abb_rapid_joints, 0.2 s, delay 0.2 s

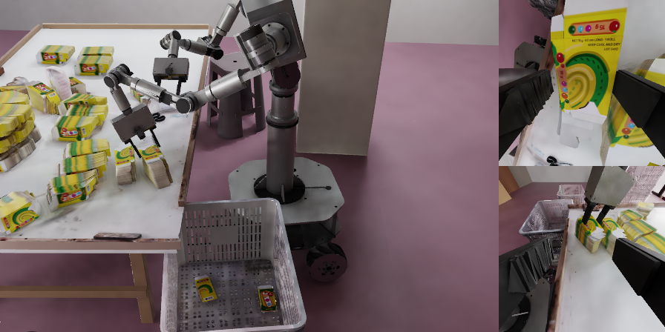R joints 141 -89 -92 -89 56 73 -44, 512 38 236, 15 86 -49, 98 -18 -1, 72. L joints 9 92 -83 -44 -22 121 -144, 597 279 124, -34 8 -94, 89 34 -29, 72. Base. Camera 422 1972 1178, -10 -82 -56, -99 13 0
T_ROB_R: MoveAbsJ [140.6,-89.2,-92.4,-89.1,55.6,73.1,-44.0], vmax, fine, tool0;
T_ROB_R: g_MoveTo 71.9;
T_ROB_L: MoveAbsJ [8.9,91.7,-83.4,-44.5,-21.9,121.4,-144.0], vmax, fine, tool0;
T_ROB_L: g_MoveTo 71.8;
Set_base [0.0,0.0,0.0];

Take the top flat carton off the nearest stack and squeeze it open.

T_ROB_L: MoveAbsJ [9.6,91.8,-83.4,-44.8,-21.8,121.2,-144.0], vmax, fine, tool0;
Set_base [-0.3,0.1,0.0];
